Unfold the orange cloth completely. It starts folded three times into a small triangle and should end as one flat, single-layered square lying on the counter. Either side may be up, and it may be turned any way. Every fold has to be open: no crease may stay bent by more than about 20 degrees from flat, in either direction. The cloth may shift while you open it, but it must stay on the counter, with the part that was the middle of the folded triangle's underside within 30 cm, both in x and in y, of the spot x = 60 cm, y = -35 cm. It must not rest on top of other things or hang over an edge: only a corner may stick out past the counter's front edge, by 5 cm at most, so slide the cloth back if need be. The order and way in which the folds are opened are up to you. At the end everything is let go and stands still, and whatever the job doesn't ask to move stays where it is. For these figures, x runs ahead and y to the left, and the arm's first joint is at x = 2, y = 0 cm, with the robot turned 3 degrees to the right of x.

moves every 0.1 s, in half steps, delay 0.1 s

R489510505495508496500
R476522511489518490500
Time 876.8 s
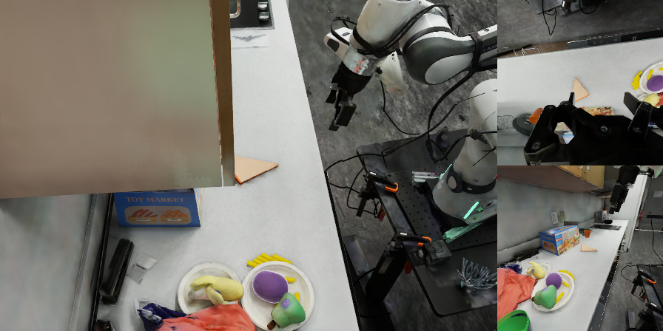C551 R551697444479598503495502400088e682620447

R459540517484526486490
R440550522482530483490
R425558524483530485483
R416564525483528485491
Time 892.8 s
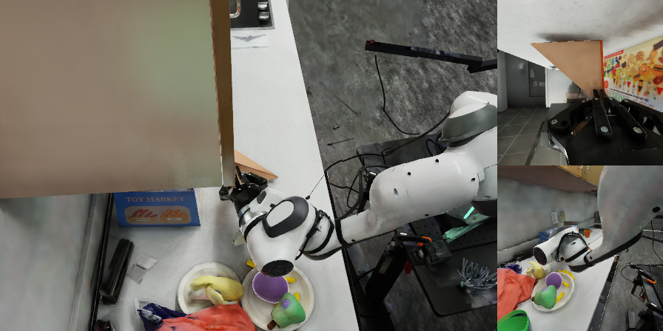C551 R493741439472521594405504471008e614666386

hold
hold
hold
hold
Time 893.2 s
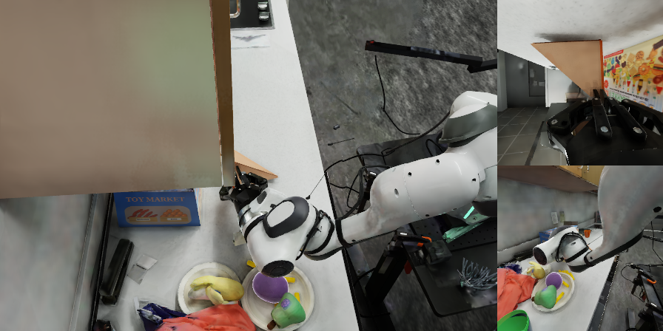C551 R493741439472521594405504471008e615666385

hold
hold
hold
R497498514483498499492
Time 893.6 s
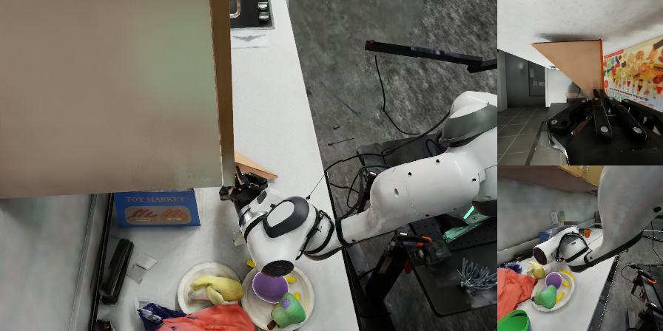C551 R493741439472521594405504471008e615665386

R495494529466498495492
R494492542451500494492
R497492552441502490492
R498498553436502489492
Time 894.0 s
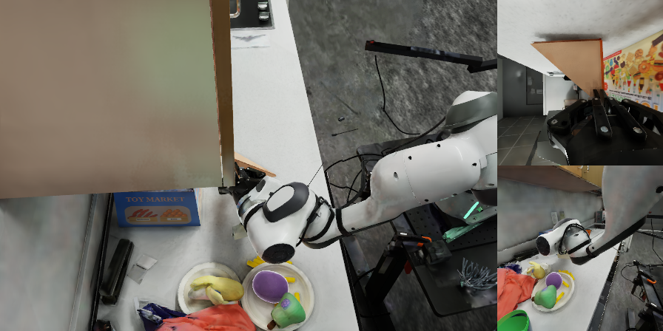C551 R491739444471535589405501468008e615658392

R502504551434502490492
R505512544434502490492
R505518537434502490492
R503520534434502490492
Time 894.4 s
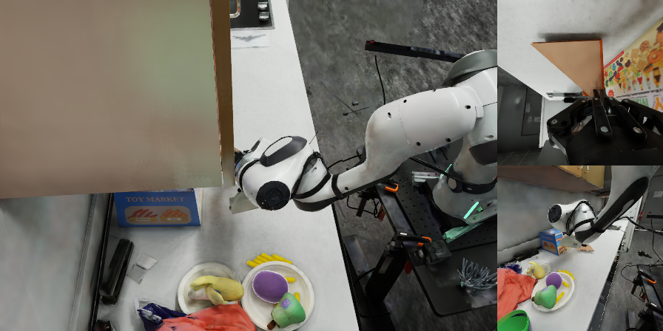C551 R490739453473560575405496469008e613645405

R500520533434502490492
R497520533437500491492
R497522533438500492492
R496526531438500492492
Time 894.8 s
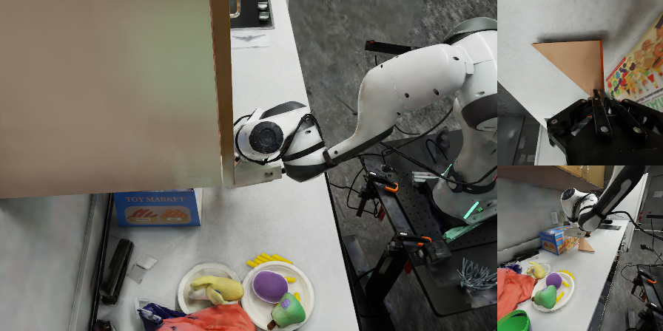C551 R490741460477581554405492471008e612638420

R496528531438500492492
R493532530439502494492
R491534530439502494492
R488538529441502493492
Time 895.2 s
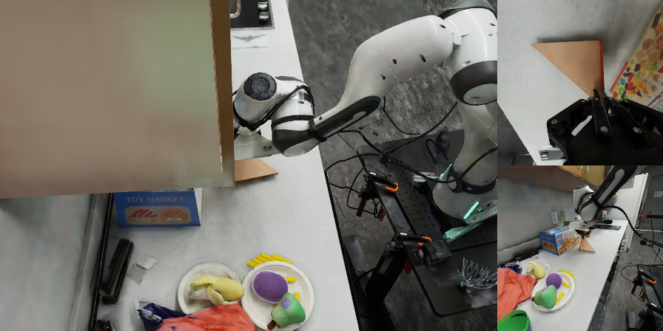C551 R491746465481594527404488474008e610636433

R482540528441502493492
R483544525442502492492
R481548522441502490492
R477556520441502490492
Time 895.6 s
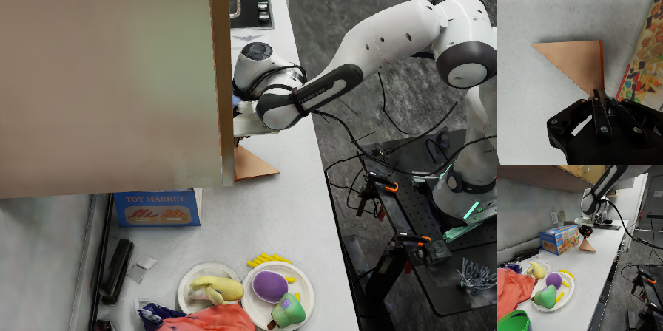C551 R492749470484599499404484478008e607637443

R473564517440502491492
R471566514444504491492
R470566512448508493492
R468560506455510493492
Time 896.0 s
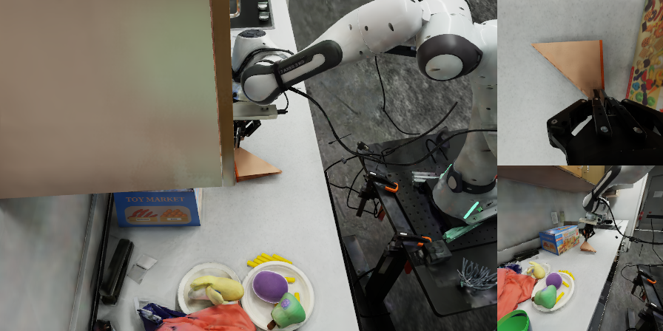C551 R492756472488596474403483483008e602642452

R468552502461510494492
R469542501466508495492
R471536499470506498492
R474528500477504498519
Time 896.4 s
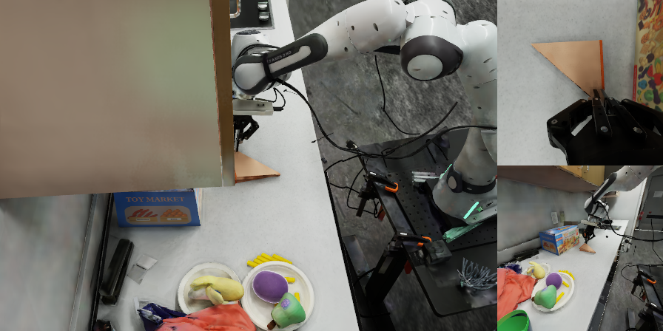C551 R491760473489592461402483488008e598647458

R477522501483504499519
R478518500487504499518
R480516499487504499509
R483516499489504498500
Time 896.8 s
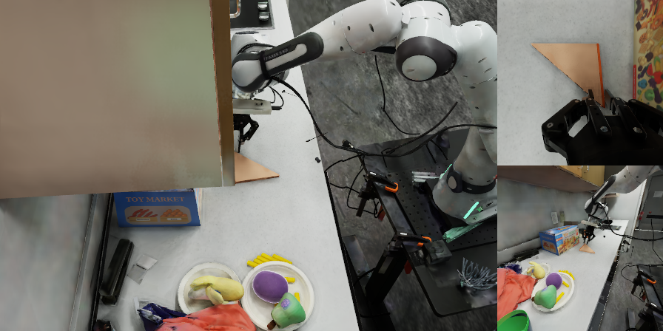C551 R490761472489590459402483488027e597649460

R484518501489504498500
R484518505492504498500
R484514505496504500500
R488506503
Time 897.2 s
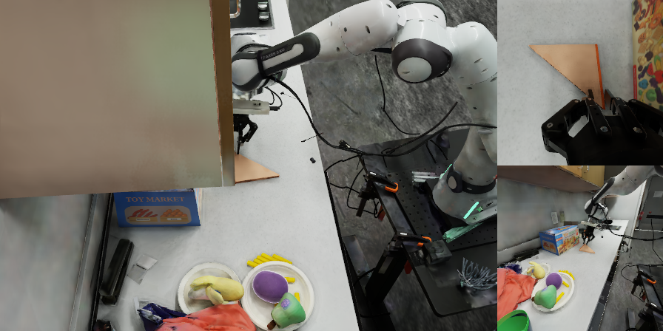C551 R489763473489589455402483491027e596651461

R491506501
R494504499
R496494498502498492500
R499482498504496481500
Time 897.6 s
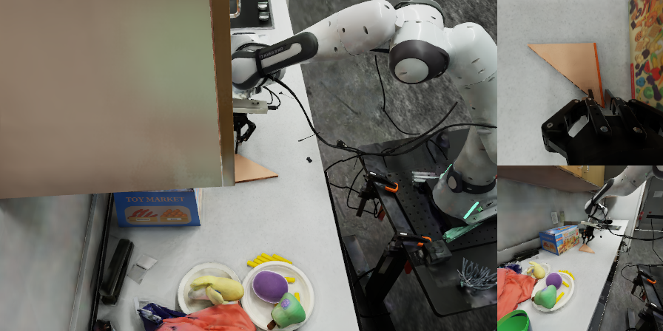C551 R488763473489588454402483491027e595653461

R500470500505494471500
R503462508508492464500
R502470515511496472500
R503482519511498481500
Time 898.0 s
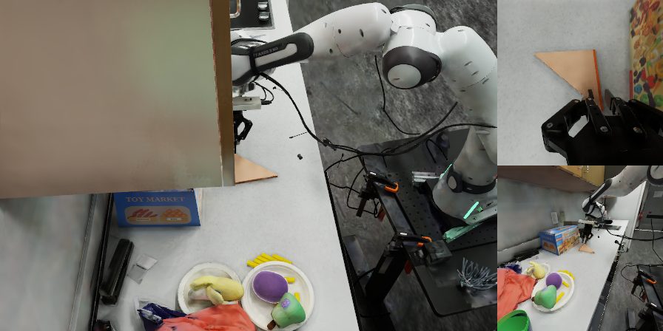C551 R487758470502588453401495486027e592658462

R507494519510500486500
R511496517510502489500
R512494516509502492500
R512490516509502492500
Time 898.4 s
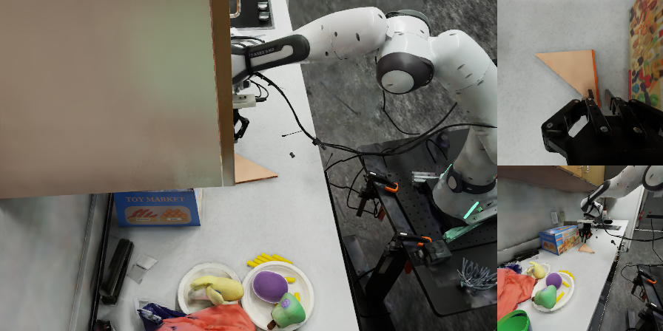C551 R486759471504589454401497486027e590660462

R512488511508500495500
R509490506505500497500
R507494500
R506496498
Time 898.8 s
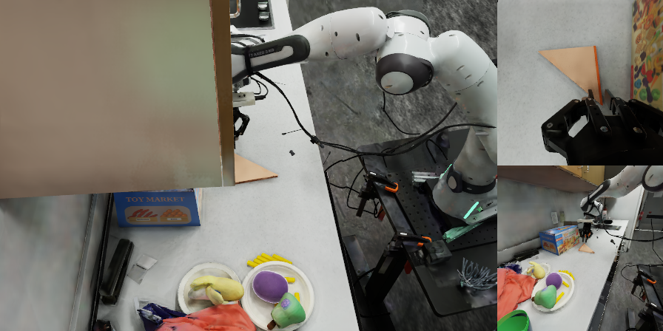C551 R487758473506590457401500486027e590661462

R506496498
R506496498
R506496498
R506496498
R506498498
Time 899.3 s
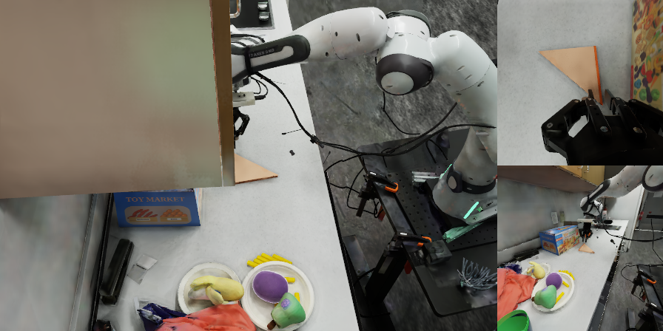C551 R487757473506590457401500486027e590660462

R506500498
R506502498
hold
hold
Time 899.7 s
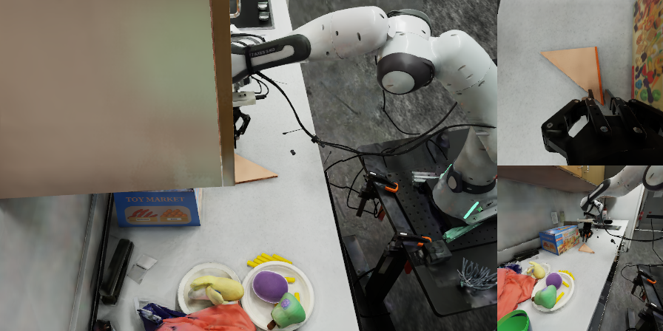C551 R488757473506590457401500487027e591660462

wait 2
R496500500
R496500500
R496500500
R496514493501490502500
R496528486501480502500
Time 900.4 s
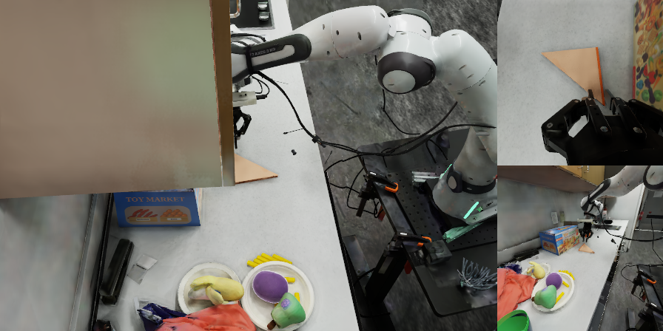C551 R488757473506590456401500486027e591660462

R496536486500482500500
R495542489500488500500
R492536495500494500500
R489530502
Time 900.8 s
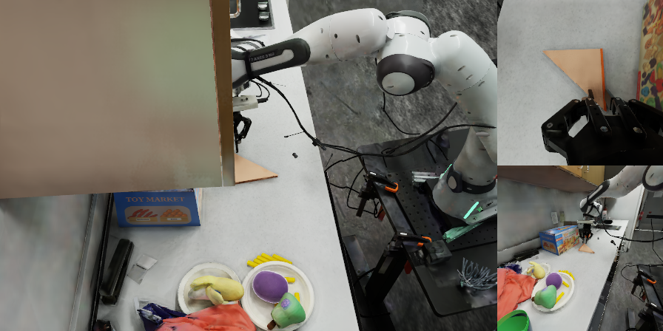C551 R490761471509590457402500480027e590660461

R486520504
R486516504
R485514502
R486514504
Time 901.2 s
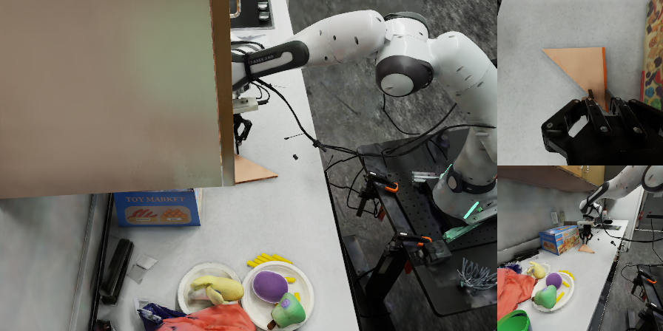C551 R490762471509590457402501480027e590661461

R485514502501498502473
R485514502501498502473
R487502501509498504477
R488488500519498504486
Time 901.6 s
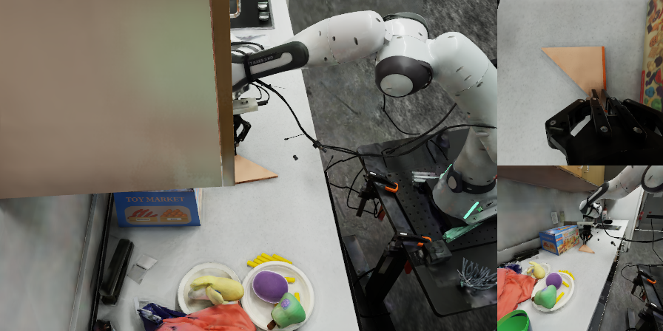C551 R489763471509590458402500479008e590661460

R492472498533498507492
R498458494541500509492
R510462494532504506492
R520470494520506501492
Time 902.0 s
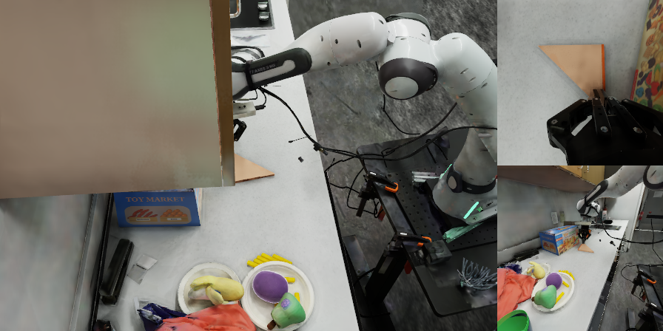C551 R485760470506596473403499475008e590658456

R525482503509508499492
R526492512503508498492
R525494513502508496492
R523492507501506497492
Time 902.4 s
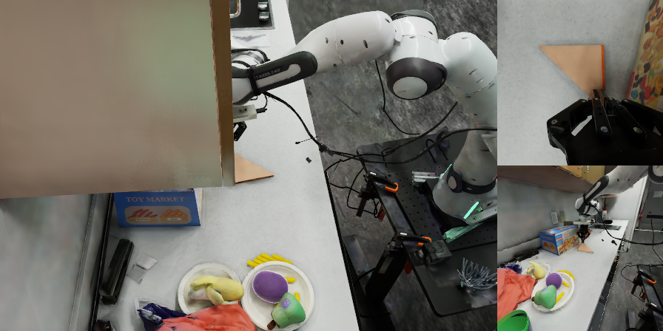C551 R486759470505597476403499476008e592655453

R517490501
R512492497
R507494496
R502500496
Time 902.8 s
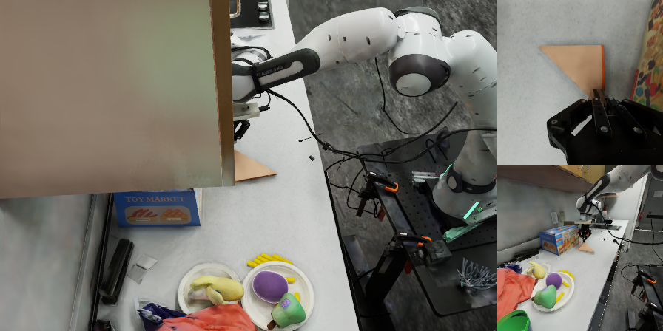C551 R488757470505597476402500478008e593653453

hold
R497504499
R496502500
R497502502
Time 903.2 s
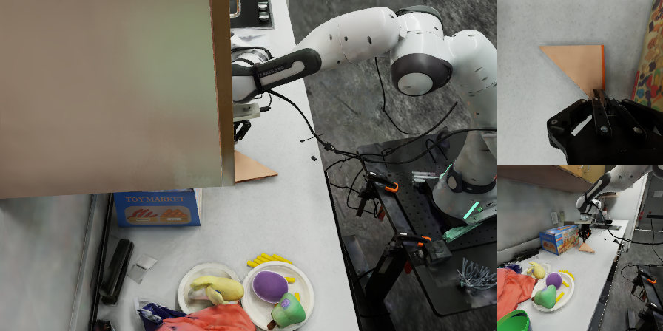C551 R488757470505597477402500478008e594652451

R497502502
R496502500
R496502500
R496502500
R496502500
R497488495517500504492
R498474489533500507492
R504462481544500510492
R514452467547500510492
R525450465549500509492
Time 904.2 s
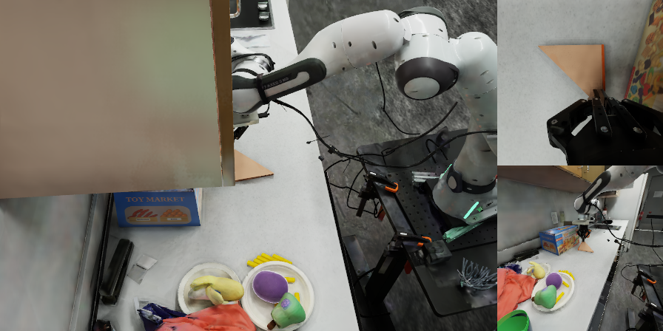C551 R486754469501600496403500478008e596649446

R530452469547502510492
R534458471547502510492
R534464471547502510492
R533468470547502510492
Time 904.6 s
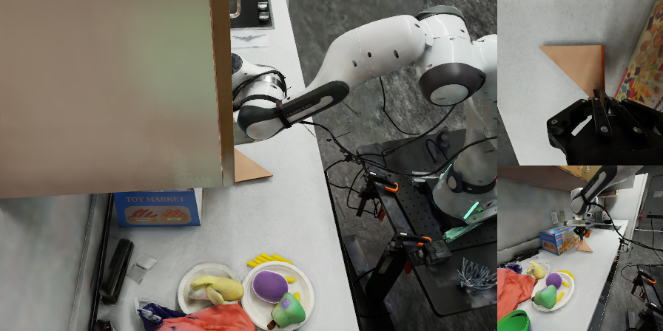C551 R487747464495597523402500478008e602643435

R532470468547502510492
R530472464547500510492
R528474466547500510492
R525478465548500512492
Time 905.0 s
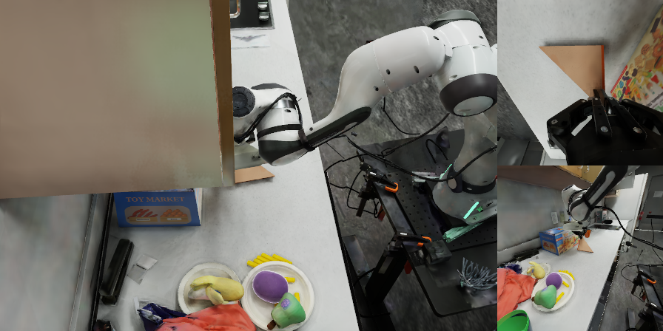C551 R489743458490587547402500478008e607641425

R525480465548500512492
R523484466549502509492
R522488467550502508492
R517492468553504509492
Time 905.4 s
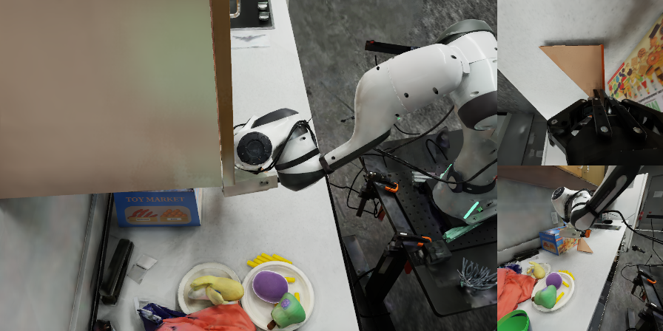C551 R491740450483573566403499477008e610642415

R516496469556504509492
R513498468556504509492
R506498468556502509492
R498494478543502508492
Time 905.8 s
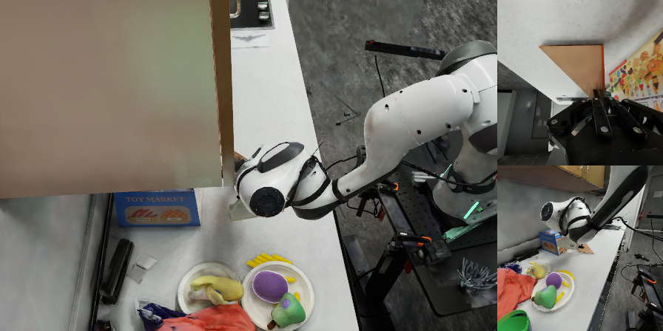C551 R495740444480553583403499477008e612647404

R494494483538502507492
R492494488535502506492
R492496488532502506492
R494498487529502505492
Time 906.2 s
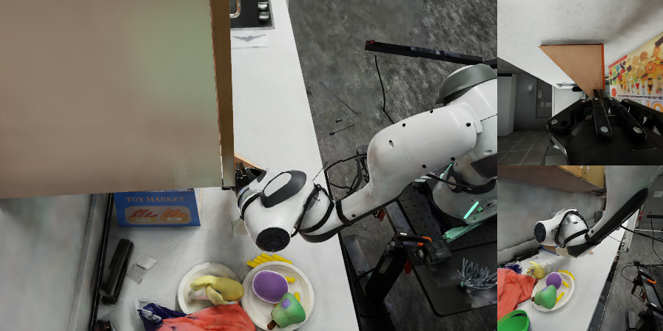C551 R496740441479538590403499477008e612653397

R494498490523502502492
R495498489523502502492
R495498489523502502492
R497498488523502502492
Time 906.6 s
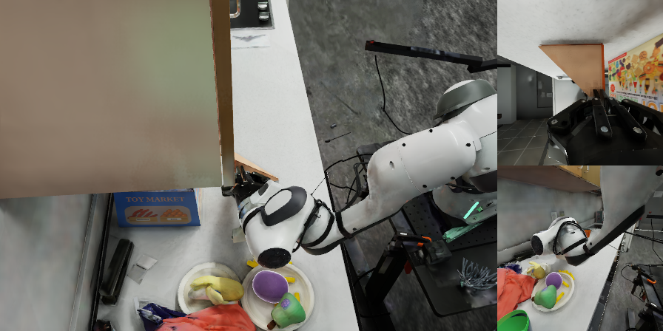C551 R496741439478529593403499477008e612658393

R496500490520502501492
R496500493515502502492
R496498498512502500492
R496496500509504499492
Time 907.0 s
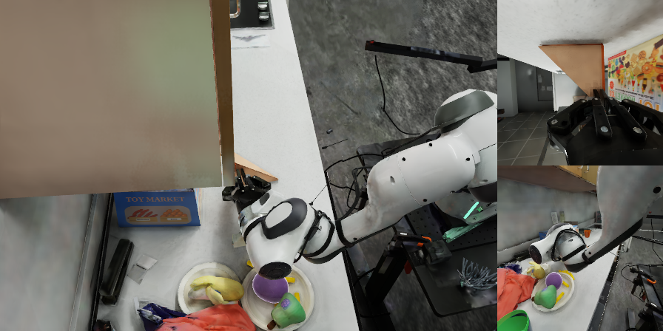C551 R496741437477523595403499477008e612662390

R497496502506504498492
R497498502506502498492
R497500502
R498502504
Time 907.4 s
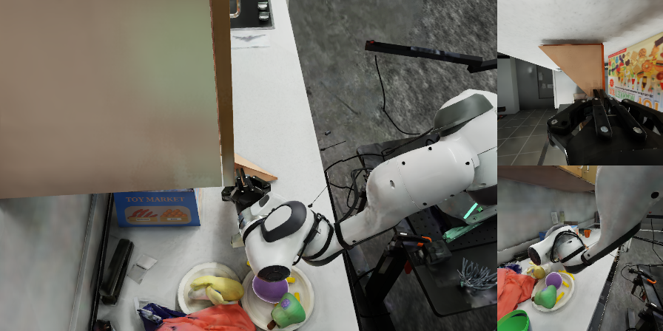C551 R496740437478521595403499478008e611663390

R498502504
R498502504
hold
hold
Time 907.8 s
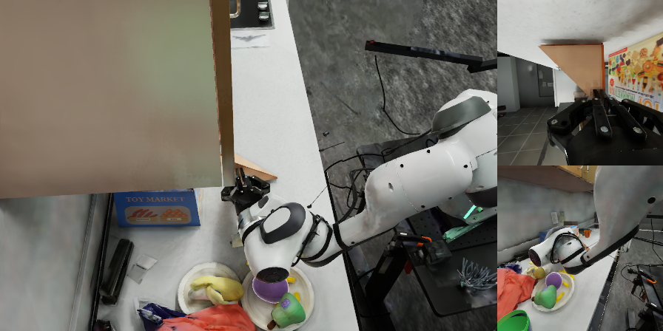C551 R495740438478520596402499478008e611664389

hold
R502502496
R502504496
R502502496
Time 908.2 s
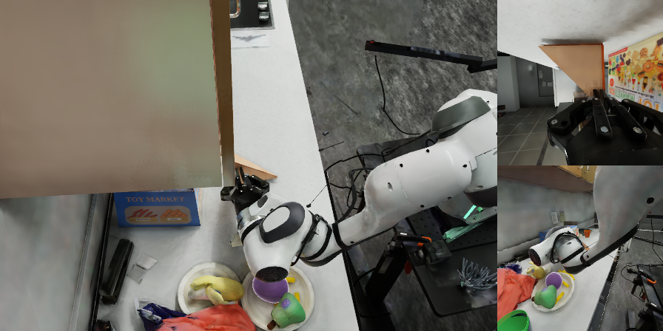C551 R495741437478520596402500478008e611664390

hold
hold
hold
hold
R503500501498502501518
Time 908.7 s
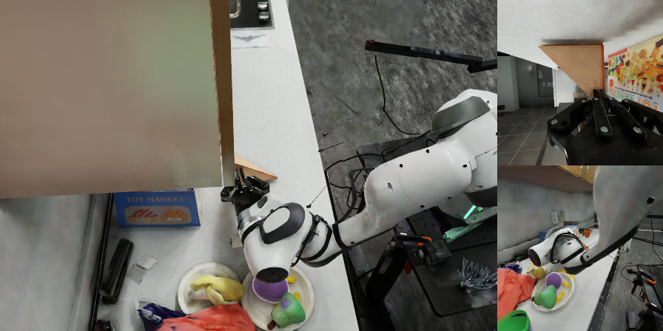C551 R495741437478520596402500478008e611664390

R503500501498502501518
R503500501498502501518
R503500501498500501508
hold
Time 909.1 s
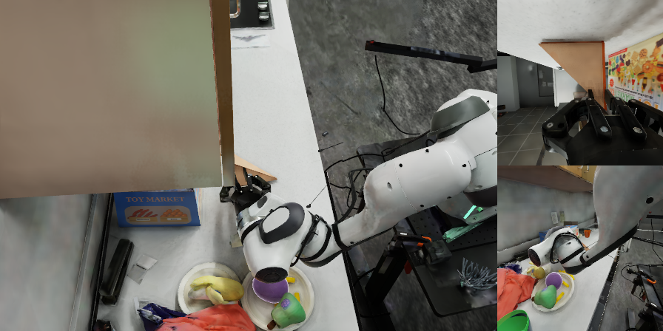C551 R495741437479520596402500478027e611664390

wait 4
R503502501
R503502501
R506506491487494491500
R509508480476488482500
R509510466464482473500
R512510456459480469500
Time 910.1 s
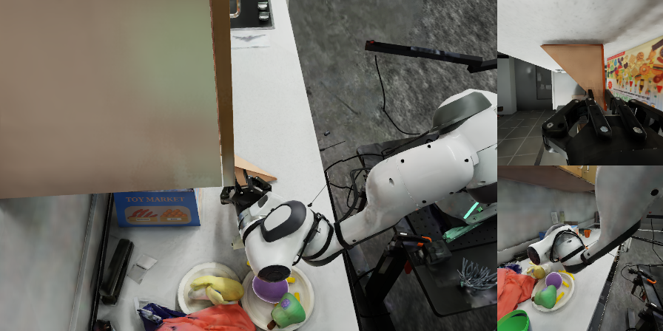C551 R495741435476528593403503474027e612660392

R519514445455478467500
R525522434454478465500
R528528430454478465500
R528532430456480464500
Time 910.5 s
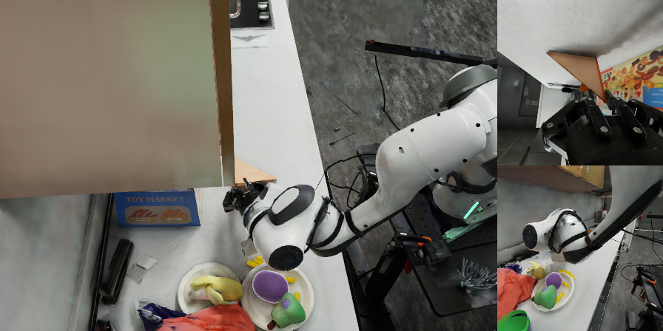C551 R497742425472550582408511462027e615649399

R523526447456480464500
R518518462456478464500
R510506496457478466500
R506496520457478466500
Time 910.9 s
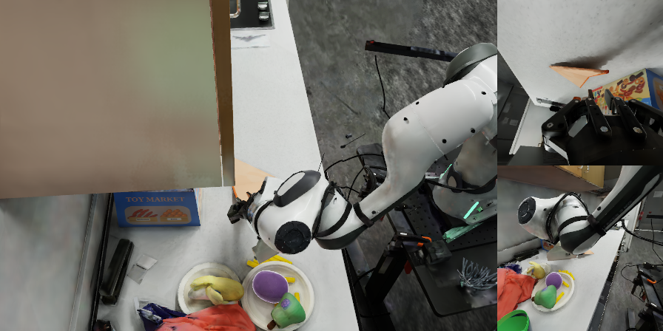C551 R499744417474569567415516450027e616641407

R501490549457478466500
R495488567455478467500
R492492581459480469500
R490498587461480473500
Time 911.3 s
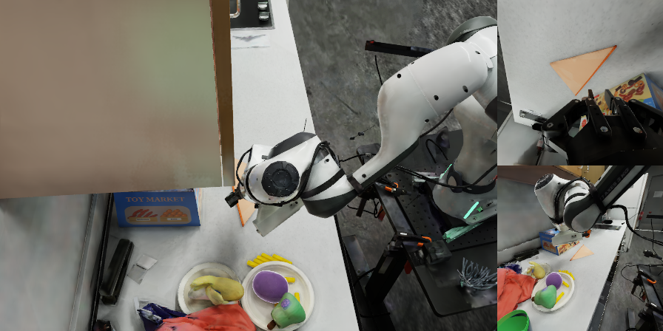C551 R497739426480585548423518438027e616635419

R491506572469484477500
R490518570470484479500
R489528571472484478500
R483532573473484480500
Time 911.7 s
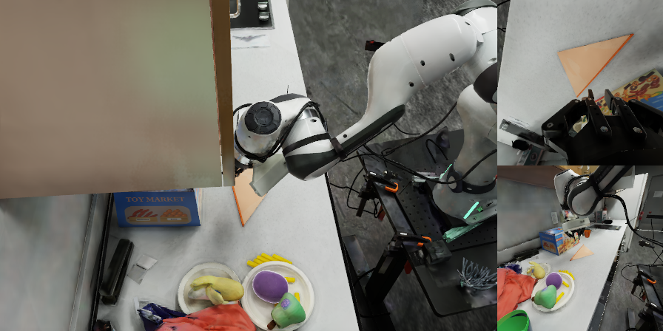C551 R496738438488594533431516430027e615633428

R475538580474486481500
R470546583474486481500
R468556584474486478500
R472552561482490483500
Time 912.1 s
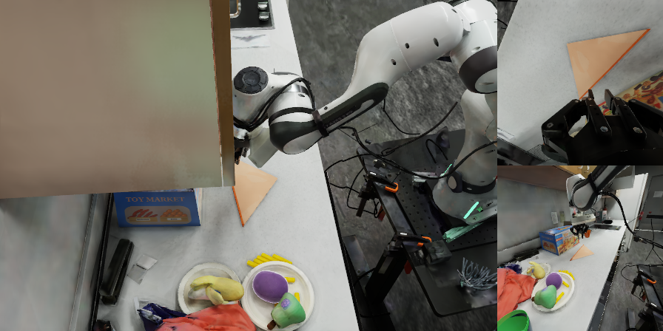C551 R495740451493598519438511423027e612634435

R470562557481490481500
R471568554480490480500
R468572558477488479500
R469562551482492483500
